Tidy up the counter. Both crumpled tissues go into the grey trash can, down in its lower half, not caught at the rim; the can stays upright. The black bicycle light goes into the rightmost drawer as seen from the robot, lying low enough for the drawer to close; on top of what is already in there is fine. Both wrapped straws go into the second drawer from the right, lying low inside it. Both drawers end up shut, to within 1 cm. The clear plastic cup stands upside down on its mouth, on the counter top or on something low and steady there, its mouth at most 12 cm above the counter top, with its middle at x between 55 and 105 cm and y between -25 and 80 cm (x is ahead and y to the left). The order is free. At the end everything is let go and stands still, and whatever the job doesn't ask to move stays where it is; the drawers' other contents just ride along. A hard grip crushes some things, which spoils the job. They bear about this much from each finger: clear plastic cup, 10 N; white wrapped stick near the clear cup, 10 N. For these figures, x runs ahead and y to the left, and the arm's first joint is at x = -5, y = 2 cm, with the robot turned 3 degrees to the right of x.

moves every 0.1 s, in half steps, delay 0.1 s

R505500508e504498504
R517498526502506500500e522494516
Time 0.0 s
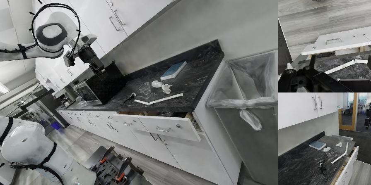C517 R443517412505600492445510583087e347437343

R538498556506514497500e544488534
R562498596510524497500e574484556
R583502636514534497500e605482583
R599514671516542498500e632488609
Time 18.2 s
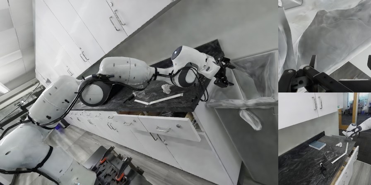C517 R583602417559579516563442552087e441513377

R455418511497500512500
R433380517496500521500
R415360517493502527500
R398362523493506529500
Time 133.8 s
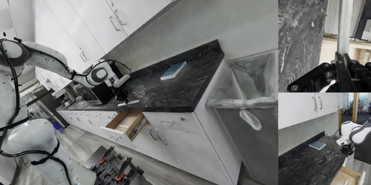C517 R427579470498600497440497420008e377444391

R422508520506506497500
R424508520506508497500
R424510522506508495500
R426510522506506495500
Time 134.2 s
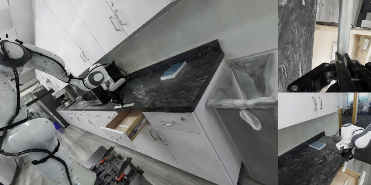C517 R415581474498600497438497422008e374444392

R426512522506506495500
R426514524506506497500
R428518524506506497500
R428520526506506497500
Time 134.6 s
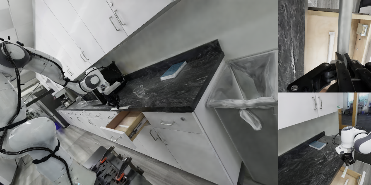C517 R404582478499600497436497424008e371444393

R428520526506508497500
R429520528506508497500
R429520528506508497500
R429522530506506497500
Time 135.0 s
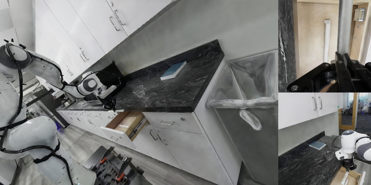C517 R393585482499600498433498426008e368445395

R431524531506506497500
R443540530506506497500
R455554527504506498500
R474570521
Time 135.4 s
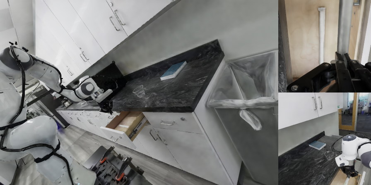C517 R383588485499600498431498427008e366447398

R488580517
R497584514
R497586512506502501500
R497584512506502501500
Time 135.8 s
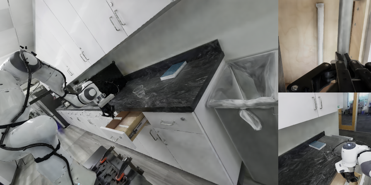C517 R381599486501600497431498428008e365452405

R495584513506502503500
R497582512506502503500
R497582512506502503500
R499582512506500503500
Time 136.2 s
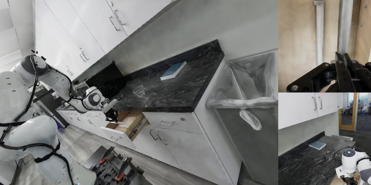C517 R381611486501600497430499428008e365458413

R499576512506500503500
R499560512506500503500
R499550512506500503500
R499540512506498503500
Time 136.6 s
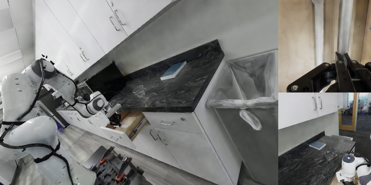C517 R381622486501600497430499429008e366465419

R497534512506498503500
R497528512506498503500
R499524510506498503500
R499522510506500503500
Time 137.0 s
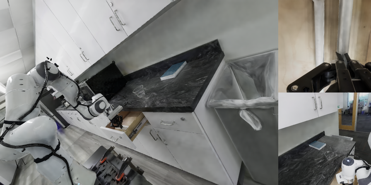C517 R381627486501600497430499429008e367469422

R499520508506500503500
R499520508506500503500
R499520508506498503500
R499514508506498503500
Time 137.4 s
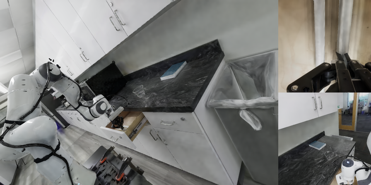C517 R381630486501600497430499429008e367471423

R499508508508498503500
R499504508508498503500
R499500506506498503500
R498500504506498503500
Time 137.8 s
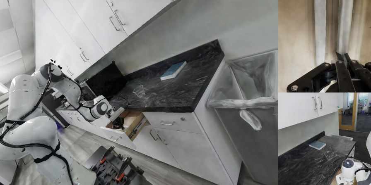C517 R381631486501600497430499429008e367473424

R498498504506498503500
hold
hold
R498500496
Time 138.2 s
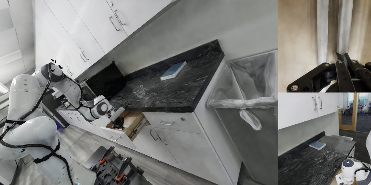C517 R381631488500600499430500428008e368473424

R497500494
R498498496
R498498496
hold
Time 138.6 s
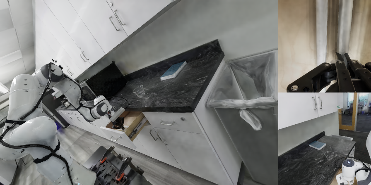C517 R381632487500600500431500428008e368473424

hold
hold
R500496500500500500517
R500496500500500500517
R500496500500500500514
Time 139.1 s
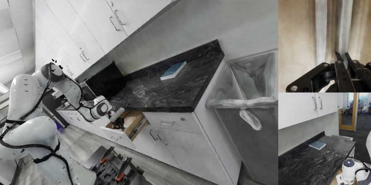C517 R381632487500600500431500428015e368473424

hold
hold
hold
hold
hold
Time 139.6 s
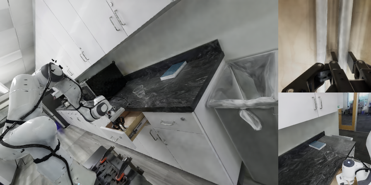C517 R381631487500600500431500428025e368472424

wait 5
R500476500
R500450500
R498422496498508500500
R497404490496512500500
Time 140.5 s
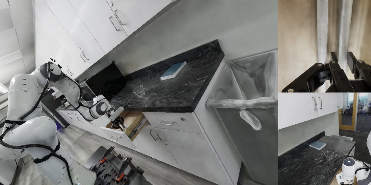C517 R380628488500600501430501428025e368470422

R494392485496520498500
R492388481496524498500
R486390477494532499500
R483392474494536499500
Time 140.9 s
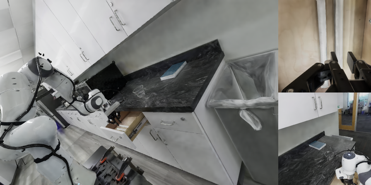C517 R380614488499600501425500433025e366461415

R478418466494544499500
R472444461494552499500
R469474457492558499500
R467492457492560499500
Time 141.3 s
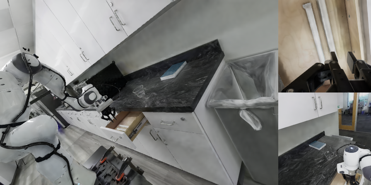C517 R377602485499600500413499450025e363453406

R468498459492560499500
R470500461494560499500
R470498463494562499500
R470496465494562499500
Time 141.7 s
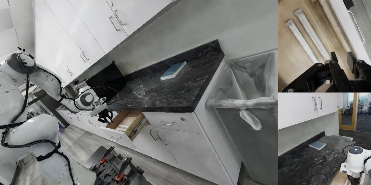C517 R372602479498600497403497476025e359450404

R470494467496562498500
R470494467496562498500
R470494467496562496500
R470494467496560496500
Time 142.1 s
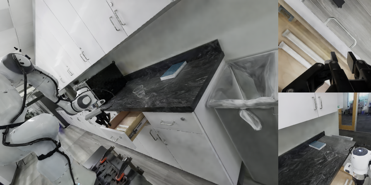C517 R367602473497600495400497506025e357449401

R469496469496560496500
R469496469498560498500
R473506475498562498500
R478514478498562496500
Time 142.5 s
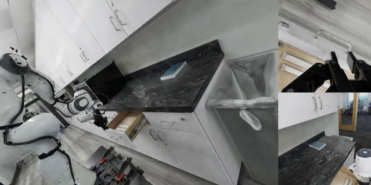C517 R362602468495600493406497534025e354448399

R489536489498560496500
R498556498498558496500
R509564511498548496500
R516568520497540494500
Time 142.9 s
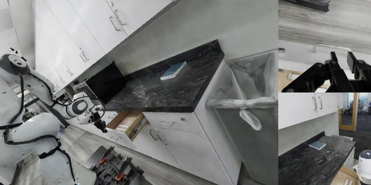C517 R359605464492600494419497559025e353448399

R519554532497526494500
R523538542500516496500
R528526551502510496500
R532520553504508496500
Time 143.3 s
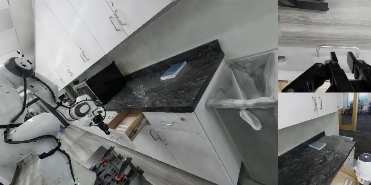C517 R361611465493600493426499567025e351452404

R541518562507506489500
R552520569512506485500
R565520582518504480500
R576520592522504476500
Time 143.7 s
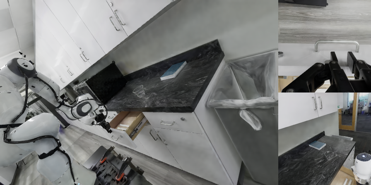C517 R365611469495600497428499569025e352454407

R581520596521502474500
R583522598521502474500
R581522596521502474500
R580522594521502472500
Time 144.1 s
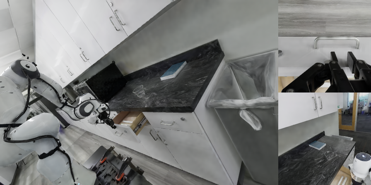C517 R374612478503600507428498569025e351457410

R578522594521502472500
R578522594521502472500
R578522594521502474500
R578520594523502473500
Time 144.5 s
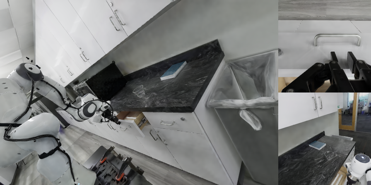C517 R382613487514598516428499569025e349461414

R576520591521500474500
R569518585520500476500
R558518574516500480500
R549516565512502485500
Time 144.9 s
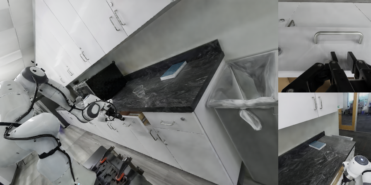C517 R391614496523594525428499569025e348467419

R541514560509502489500
R534512553507502491500
R536508555507500491500
R540506558507500493500
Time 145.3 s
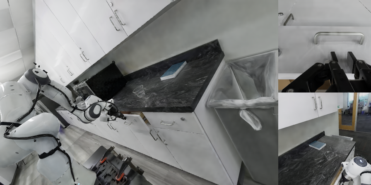C517 R393615498525593527428500569025e348470421

R545506562507500493500
R547504563507502493500
R549504565507502493500
R549504565505502493500
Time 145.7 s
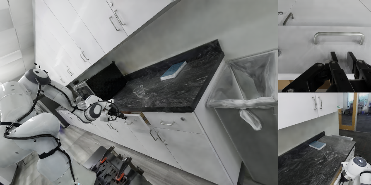C517 R394615499525593527428500569025e348470421

R549504565505500493500
R545504562505500493500
R540504556505500493500
R534504551505500493500
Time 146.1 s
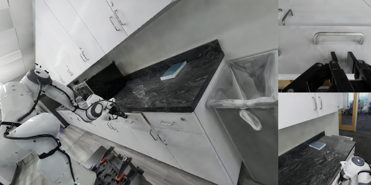C517 R396615501526593527428500570025e349471422

R529504543504500496500
R524504540
R520506534
R515506529
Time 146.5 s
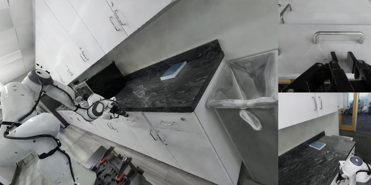C517 R399615505527592528428500570025e349473423

R506508517
R496510504
R498506502
hold
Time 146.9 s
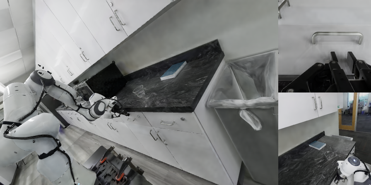C517 R400616507528592529428500570025e350475425

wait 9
R484488484496500502500
R469480469493500507500
R457466456489500511500
R446452443485500514500
R447436439483500514500
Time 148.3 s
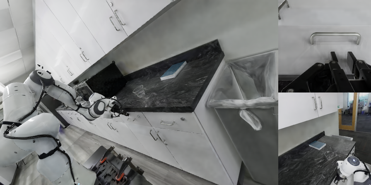C517 R399615507527592528428500570025e349473424

R453424439483500514500
R457418440485498514500
R461418440485498514500
R463420440485498512500
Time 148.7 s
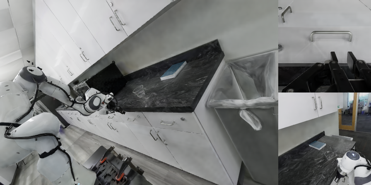C517 R396604505523594524429499570025e348465417

R463422440485498512500
R480410448489500509500
R499398456491500509500
R518384464491500509500
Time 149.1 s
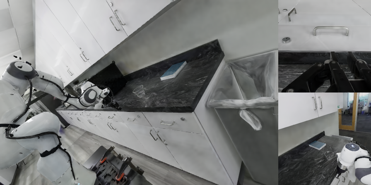C517 R396591504521596521428500570025e348457409

R531376467493500509500
R533372474493500509500
R532372481493498509500
R510414479493498509500
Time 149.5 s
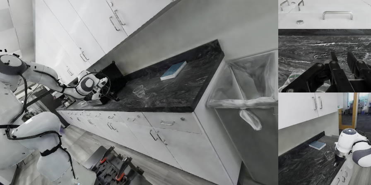C517 R405572504520596520429501570025e352449401

R488456477495498509500
R471494475495498507500
R467512475492496505500
R467516475492496505500
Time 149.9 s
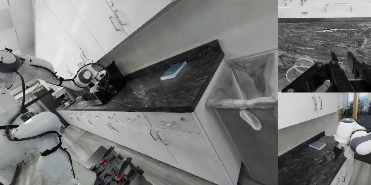C517 R409562504519596520429499571025e356445395

R471516475492498505500
R476512478494498503500
R484506484
R491500489
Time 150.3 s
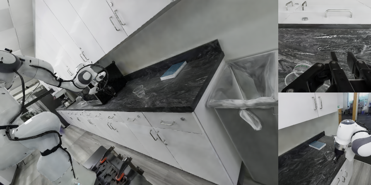C517 R406564502518597517428501570025e355445395

R497496492
R500494496
R500496498
R500498500
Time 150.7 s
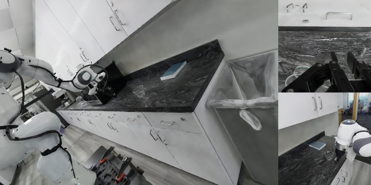C517 R405564501517597517428500570025e355445394

hold
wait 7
R502502502500498498500e498502504
R502508500496492496500e499504506
R504514496491482491500e499506510
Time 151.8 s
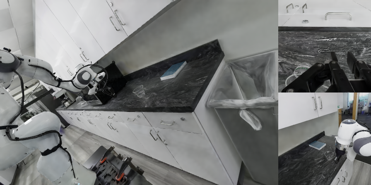C517 R405564501517597517428500569025e356445394

R507522491483472488500e500508516
R511532487476460482500e500512522
R516540482470450479500e503516528
R524544481463440474500e504520534
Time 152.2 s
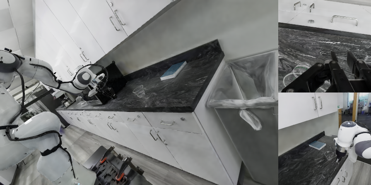C517 R405566498522597512420511559025e355445395

R532546482457432472500e504524540
R539546484453426471500e507526544
R545546485448422469500e509530547
R551544487442418468500e513532549
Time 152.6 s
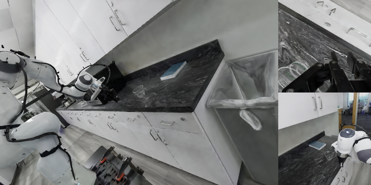C517 R408573493534594500409533525025e356447398

R553544490438416466500e515534551
R558540496436414467500e520536552
R561538504434414469500e522538552
R562534512432414469500e526538552
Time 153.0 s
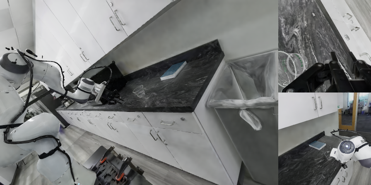C517 R416578489554584492418550474025e358451404

R560530520430416469500e529540549
R556526530432418469500e533540547
R552522539435422471500e535540545
R547520545437426471500e536538540
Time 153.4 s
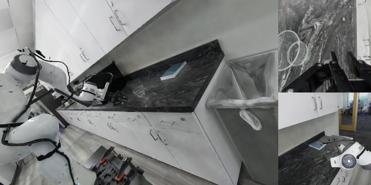C517 R425581490572569493449546428025e361455409

R542518552441430472500e536538538
R534516557445434472500e538536534
R526514560449440473500e538536532
R520514558453448475500e537534528
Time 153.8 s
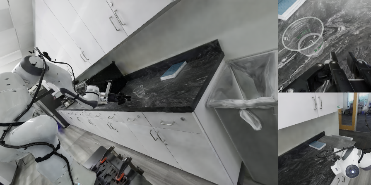C517 R431581497584554504487528405025e365459413

R516514557457454478500e535532526
R512514553464462482500e533528523
R507514546470468485500e528526519
R504514536477476490500e524522516
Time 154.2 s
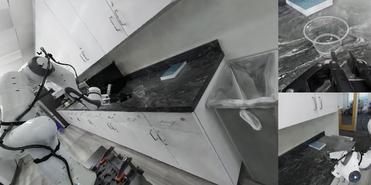C517 R434580504588544516513510401025e369462416

R503516526481484494500e519518512
R502518516488492497500e517514510
R499518508490496501500
R498520504492498503500
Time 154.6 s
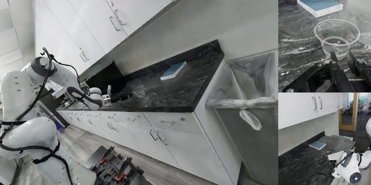C517 R434580508589540521522503402025e370463417

R498520504492500503500
R500520502494500503500
R500518502494500503500
R500514502
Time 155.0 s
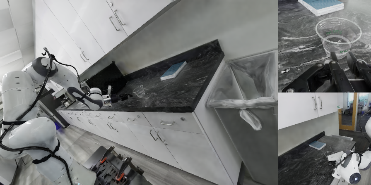C517 R434581508589541521522501403025e371464417

R500506500
hold
hold
hold
